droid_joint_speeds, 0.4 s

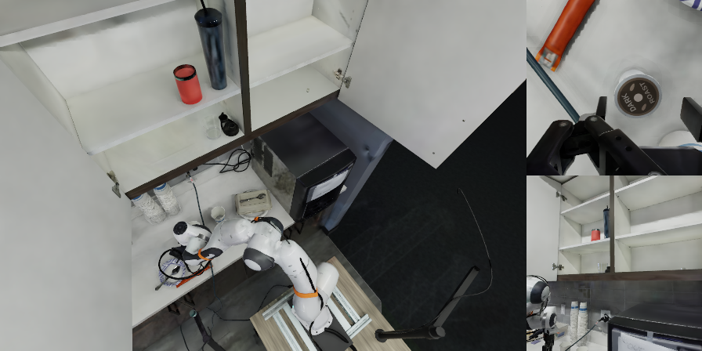R joints 21 40 15 -99 -15 137 99, 554 380 73, 1 0 -100, 83 56 1, 70. Camera -36 291 1530, 47 -30 -83, -53 -85 0

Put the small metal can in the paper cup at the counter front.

[0.00, 0.00, 0.00, 0.00, 0.00, 0.00, 0.00, 0.21]
